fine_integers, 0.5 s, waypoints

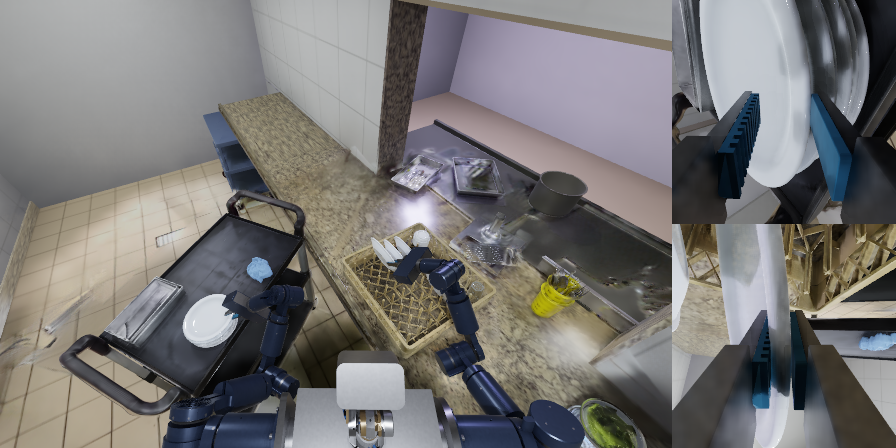R 623 -154 216, 55 56 -62, -77 63 -11, 8. L 423 493 147, 10 74 -67, -9 -66 -74, 26. Camera -94 40 1181, 70 3 -71, 1 -100 -3
62254,-15430,21579,-10261,20225,3527,781,42322,49341,14722,-23007,1561,-684,2625

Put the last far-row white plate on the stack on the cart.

61798,-14661,23997,-10342,19989,3584,0,42088,48261,16455,-23061,1538,-699,4052
